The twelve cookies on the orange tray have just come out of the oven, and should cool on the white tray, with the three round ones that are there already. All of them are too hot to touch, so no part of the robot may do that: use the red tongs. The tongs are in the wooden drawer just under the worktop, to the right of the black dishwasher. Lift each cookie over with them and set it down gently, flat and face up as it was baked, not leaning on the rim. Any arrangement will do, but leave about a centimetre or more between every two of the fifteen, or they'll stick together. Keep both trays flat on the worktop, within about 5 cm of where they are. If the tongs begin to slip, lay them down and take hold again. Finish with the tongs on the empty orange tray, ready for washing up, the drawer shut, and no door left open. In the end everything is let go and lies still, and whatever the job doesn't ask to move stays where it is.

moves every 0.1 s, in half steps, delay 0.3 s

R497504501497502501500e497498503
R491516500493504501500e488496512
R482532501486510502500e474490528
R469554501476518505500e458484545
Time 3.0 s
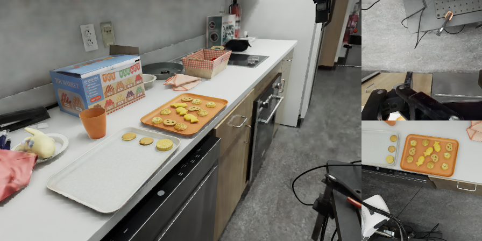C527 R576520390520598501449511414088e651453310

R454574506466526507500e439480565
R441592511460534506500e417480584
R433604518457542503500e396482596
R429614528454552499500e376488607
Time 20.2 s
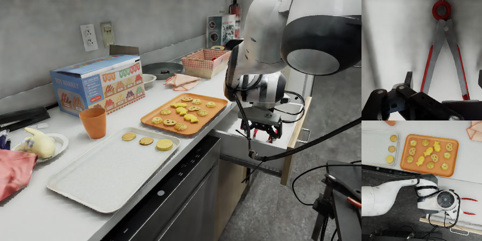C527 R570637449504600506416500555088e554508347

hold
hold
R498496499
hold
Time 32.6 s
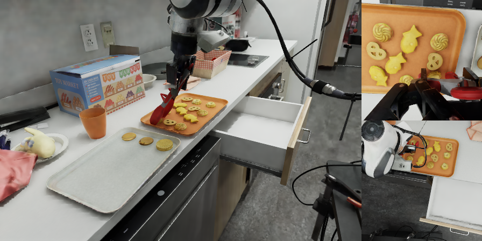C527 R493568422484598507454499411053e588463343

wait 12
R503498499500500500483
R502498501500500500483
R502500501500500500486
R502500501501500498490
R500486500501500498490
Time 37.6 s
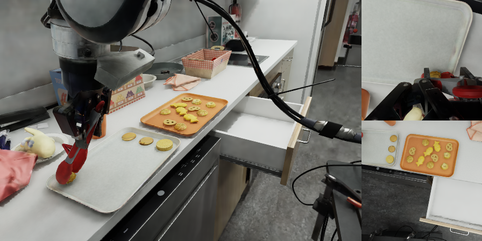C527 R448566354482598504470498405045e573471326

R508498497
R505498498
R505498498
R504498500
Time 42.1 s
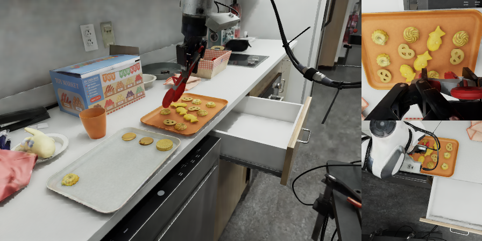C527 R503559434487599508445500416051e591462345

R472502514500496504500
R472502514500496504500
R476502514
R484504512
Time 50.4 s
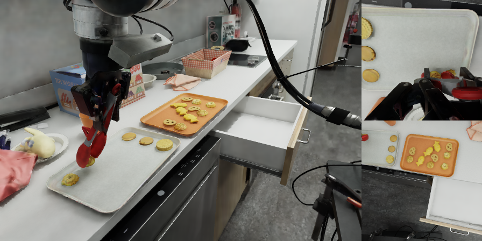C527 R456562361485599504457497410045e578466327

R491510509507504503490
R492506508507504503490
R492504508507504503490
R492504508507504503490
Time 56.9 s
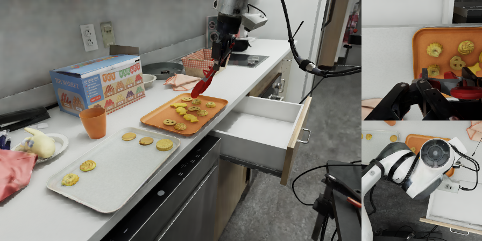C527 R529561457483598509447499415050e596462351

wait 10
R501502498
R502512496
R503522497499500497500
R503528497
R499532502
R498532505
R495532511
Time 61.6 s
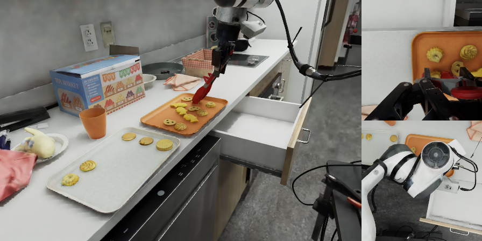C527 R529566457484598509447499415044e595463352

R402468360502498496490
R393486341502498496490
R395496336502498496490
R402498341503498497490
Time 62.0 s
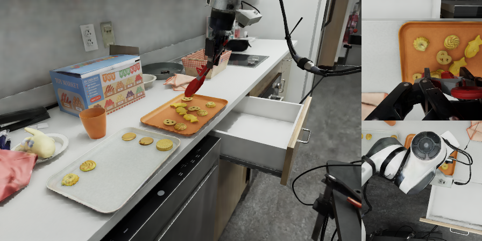C527 R520557450482598507449497414044e596461349

R405496349505498498490
R404494355507500499490
R404494357509500500490
R401494358509500500490
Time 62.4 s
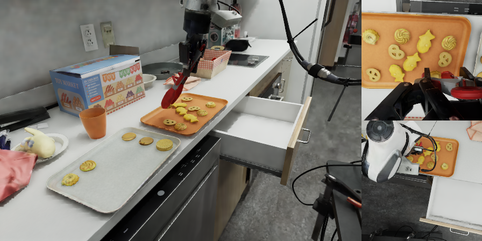C527 R500556425483598504453496412044e594460342

R398494361508500501490
R391492365508500501490
R389498375508500501490
R386506382509500500490
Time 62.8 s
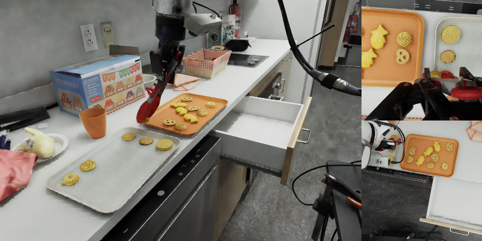C527 R484556401484599504455496411044e591460336

R412532417510500498490
R439554451510500498490
R467558485508502497490
R483550508509504500490
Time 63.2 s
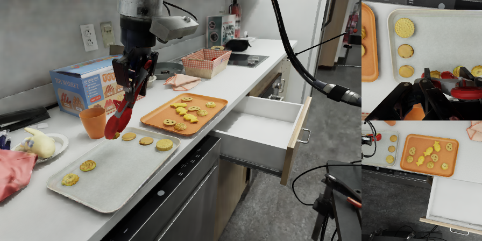C527 R467555379482598503457495410044e586461332

R489536515508504501490
R492528514507504503490
R495516511507504503490
R496508509507504503490
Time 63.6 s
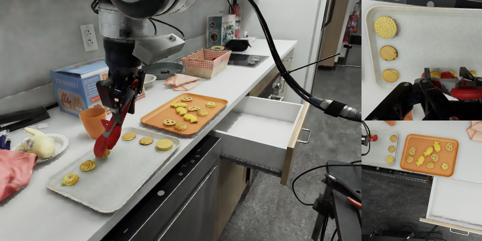C527 R462564373484599504459497409044e580465331

R497502507505504502490
R499500506505504502490
R499500506505504502490
R499500506505504502490
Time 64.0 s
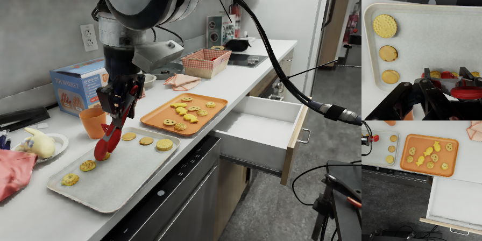C527 R462566374484599504458497409044e579466331

R499502506505504502490
R503502503
R504504502
R505502498
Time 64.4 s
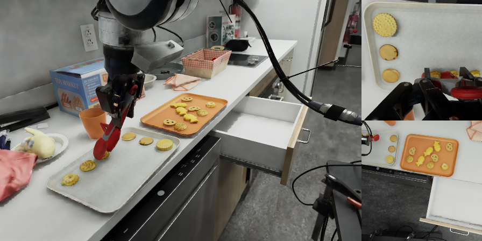C527 R461566375483598505457497410044e579466331

R503500497
R503498497
R503496499
R503496499
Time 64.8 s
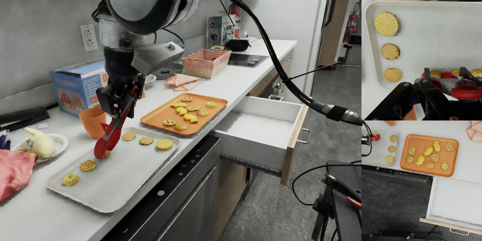C527 R461567375483598507456499410044e579466331

R503496499
R503496499
R503496499
R503496499
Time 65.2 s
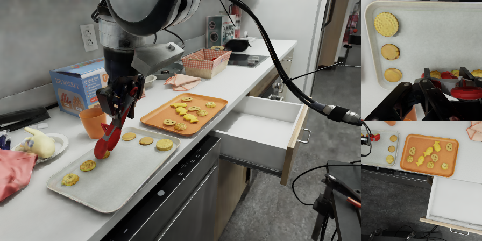C527 R461567375483598507456499410044e579466330

R503498499
hold
hold
hold
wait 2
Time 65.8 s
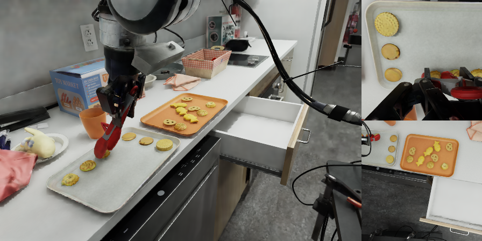C527 R461566375483598507456499410044e579466330

hold
R500500500501498498514
R500498500501498498506
R500484500500498500505
R499468497
R509444510
R518424523
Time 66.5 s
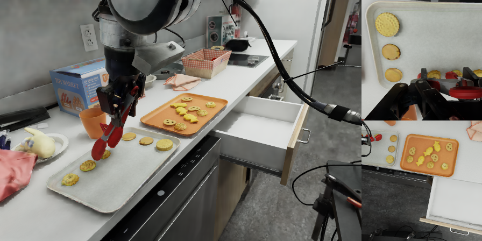C527 R461566375483598508457499410051e580466330

R549436572
R576456615
R599482651
R612502663
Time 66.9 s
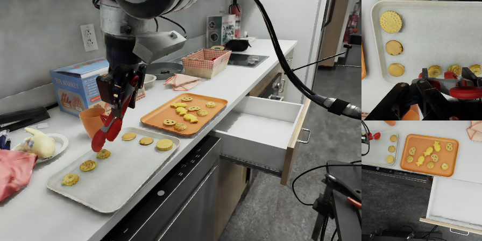C527 R463559377482598508456499410050e582464331

R614508658495496498500
R607508648494494499500
R603506644493494501500
R599504642495494502500
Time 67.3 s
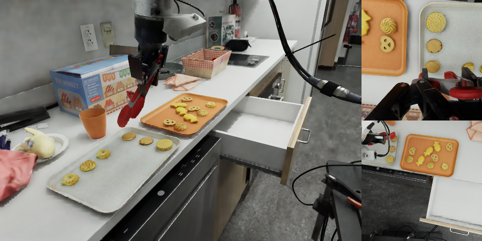C527 R477555400483598510456502410050e588461335

R599504642495494502500
R596504645495496502500
R591506650492496503500
R585508658494496504500
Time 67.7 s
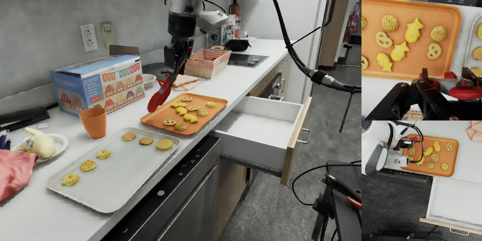C527 R495556425484598510456502410050e591461341

R576512658495494502500
R567516654495494502500
R538528617495494502500
R513538584497494503500
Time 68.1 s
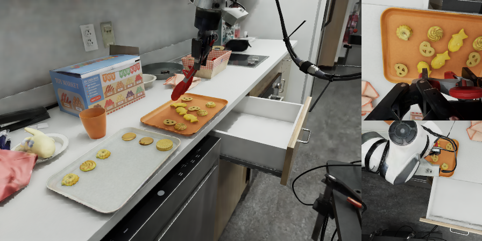C527 R514556447484598509456501410050e594462348

R488534547497494503500
R474524524497494503500
R472510514497494503500
R474504510498496505500
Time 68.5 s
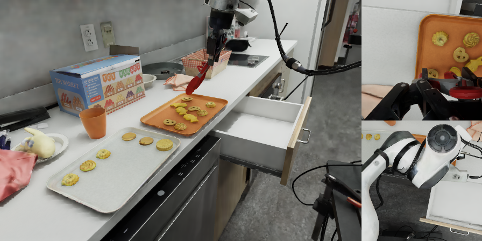C527 R525559464484598509456501410050e592466356

R476502509498496505500
R479504508496496505500
R483504508
R490506509
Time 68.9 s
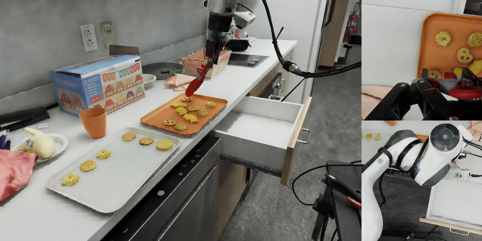C527 R524560465485598509457501410050e591468358

R496504509
R500502504
hold
hold
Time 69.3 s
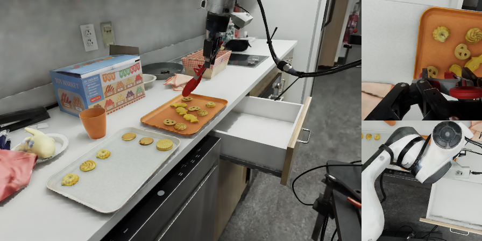C527 R521561466483598507459499409050e590470359

R500496496
R500498496
R502498496
R502498496
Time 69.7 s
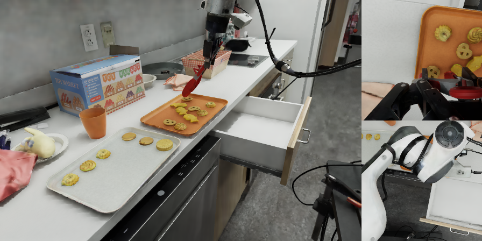C527 R521561467483598507459499409050e589470360

R502498496
R502498496
R503498497
R502498496
R502498496
R502498496
R503498497
R503500497
R503500497
R503502497
R503502497
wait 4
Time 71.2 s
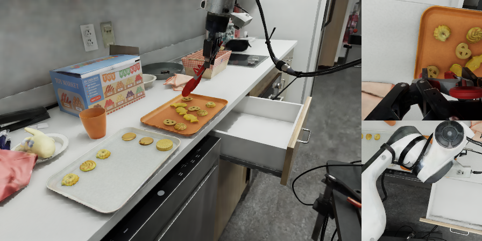C527 R521561466483598506459499409050e590470360

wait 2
R497508501
R499518502
R497524503
R496528505
R494530508
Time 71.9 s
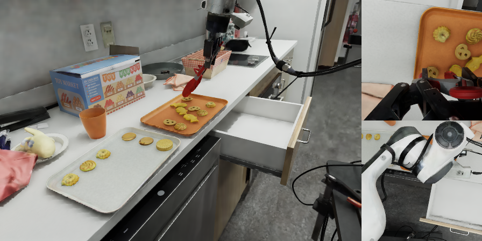C527 R522561466483598506459498409050e590470360

R493530510
R493524512
R490518513
R489514515
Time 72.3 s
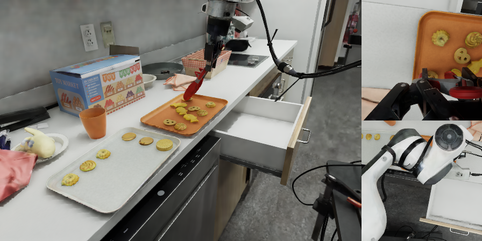C527 R523564465484599505459498409050e590470359

R489512515
R489512515
R491512516
R492510514
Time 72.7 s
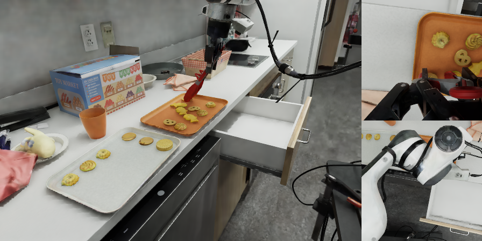C527 R523565464484599505458498409050e590470360

R493508510
R494502508
R495498507
R496496505
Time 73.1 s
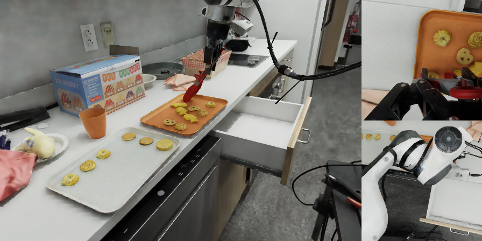C527 R522566465483598506458498409050e589471360

R498496504
hold
hold
hold
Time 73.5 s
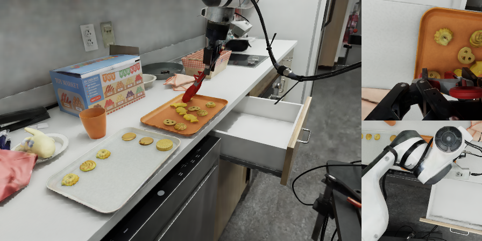C527 R521567466483598507459499409050e589471360

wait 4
R501498498501500498483
R501500498501500498483
R501500498501500498486
R501500498501500498489
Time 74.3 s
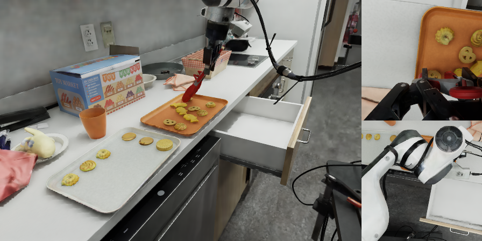C527 R521567467483598507459499409048e589471360

R501484498501500498489
R501468498501500498489
R494442484
R491422472
R467430422
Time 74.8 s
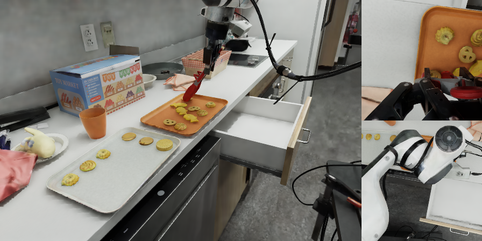C527 R521566467483598507459499409044e589471360

R445448377500506496490
R426470336500506496490
R422490315500506496490
R424498311501506498490
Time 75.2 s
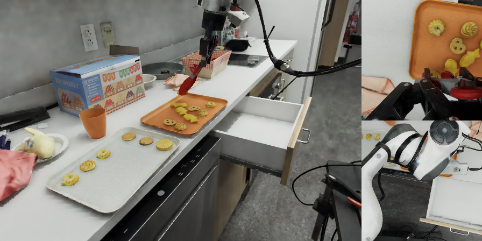C527 R516558463481598507460499408044e589469357

R428498317504506500490
R432498321504506500490
R433496324504506500490
R431494325504506502490
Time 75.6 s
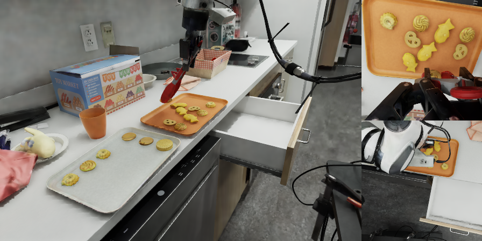C527 R500555437483598505460498409044e589464347

R429494329505506502490
R429496333505508502490
R430500338505508502490
R449522379505506502490
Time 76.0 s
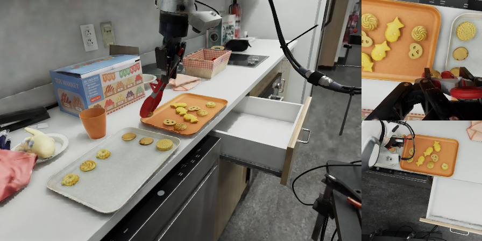C527 R485555410484599505459497409044e590461339

R468546418505506502490
R493554466505506502490
R504554495506506501490
R508546508506504501490
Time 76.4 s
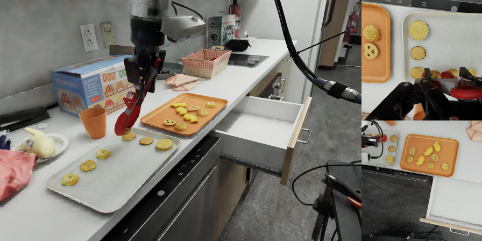C527 R473556385483598505458497409044e588460333

R506538507505504502490
R507524505505504502490
R507514503505504502490
R507506503
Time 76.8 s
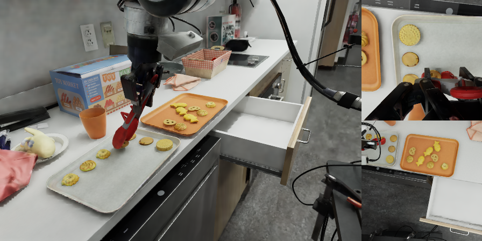C527 R472564383484599505457498410044e586462332

R505502502
R505502502
R505502502
R508502501
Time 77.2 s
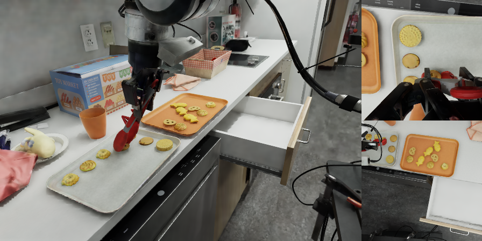C527 R472566383484598506457498410044e585462332

R507500499
R506496496
R507496494
R507496494
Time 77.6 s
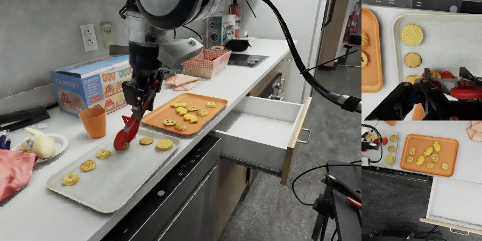C527 R472566384483598508456499410044e585462332

R503496497
R501496498
hold
hold
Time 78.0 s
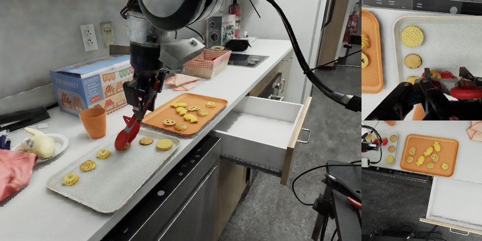C527 R473566383483598508455500410044e586462332

hold
hold
R499500502500500500514
R499500502500500500505
R499486502500500500505
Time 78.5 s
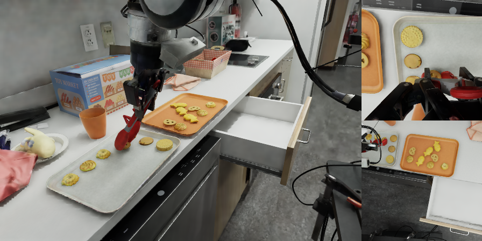C527 R473566383483598508456499410044e586461332

R499474502
R506448507
R512428512499504497500
R551438547497508497500
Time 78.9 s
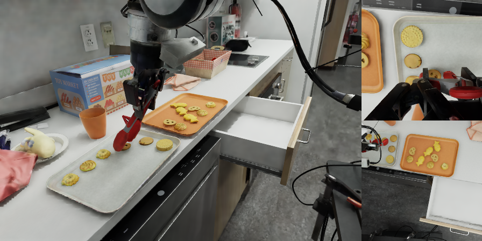C527 R473565383482598508456499410049e587461332

R585454579497512497500
R616480608498514495500
R637500620498514495500
R636512613497510497500
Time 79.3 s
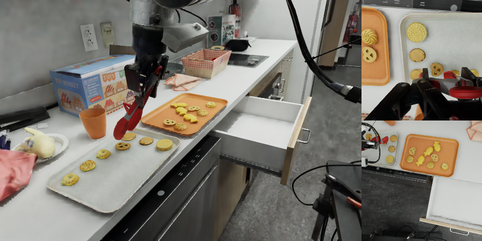C527 R475557387482598509453499412049e591459332

R628516602497508497500
R588522567
R555528539499502502500
R521522512
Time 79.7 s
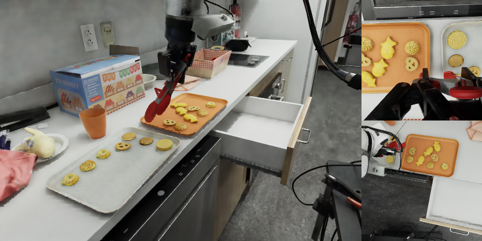C527 R494557406485598511445500417049e598456334

R503514499
R497502497
R495498498
R494496499
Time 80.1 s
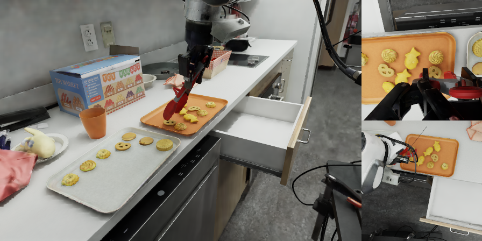C527 R504561413486598511442501419049e601455336

R495496498
R495496498
R495498498
hold
hold
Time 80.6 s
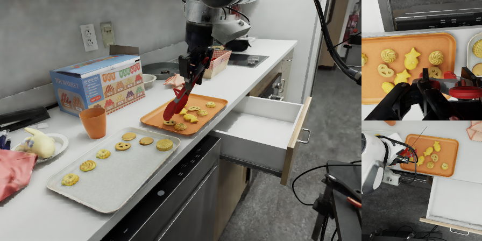C527 R504561413486598511443501418049e601455336

hold
hold
hold
hold
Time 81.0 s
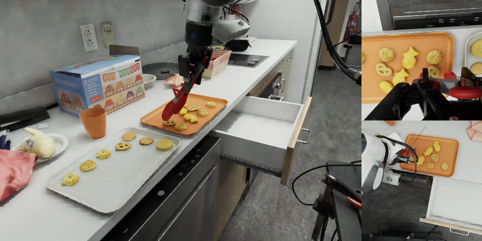C527 R504561413485598510443500418049e601455336

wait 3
R500508500
R500516500
R500524500
R502530501
R501534503
R498534504
